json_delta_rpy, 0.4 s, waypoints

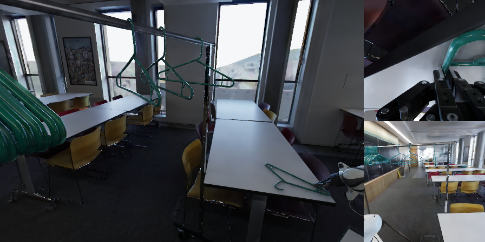R 389 -541 18, 70 -1 -71, 0 100 -1, 9. Camera 52 707 749, 79 -53 -30, -55 -83 1

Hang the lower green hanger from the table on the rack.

{"arm": {"position": {"x": 5.1, "y": 8.7, "z": 30.8}, "rotation": {"roll": 1.1, "pitch": -0.4, "yaw": 0.3}, "grip": 0.00}}
